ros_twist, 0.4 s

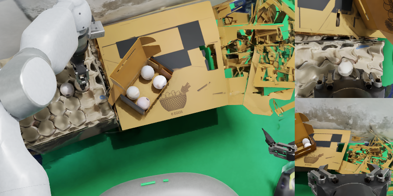R 298 -336 381, 78 21 -60, 25 -97 -1, 97. L 526 196 226, -27 12 -96, -94 -27 23, 52. Camera 153 32 1382, 25 -3 -97, -12 -99 0

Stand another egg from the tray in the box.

right_twist: {linear: {x: 0.000, y: 0.000, z: 0.000}, angular: {x: 0.00, y: 0.00, z: 0.00}}
right_gripper: {position: 0.097}
left_twist: {linear: {x: -0.004, y: 0.001, z: -0.019}, angular: {x: 0.00, y: 0.00, z: 0.00}}
left_gripper: {position: 0.052}
